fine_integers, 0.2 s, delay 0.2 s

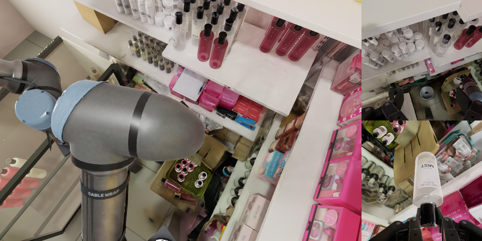R 467 60 -232, 50 -22 -84, 40 92 0, 28. L 371 365 302, 46 0 -89, 1 -100 1, 88. Camera 189 -182 645, 23 28 -93, 77 -64 0
46716,5952,-23233,5302,25155,-1521,2818,37053,36508,30226,30505,241,7376,8758

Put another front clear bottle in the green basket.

42316,107,-39359,8437,23940,-3059,19,37054,36508,30225,30505,241,7376,8760
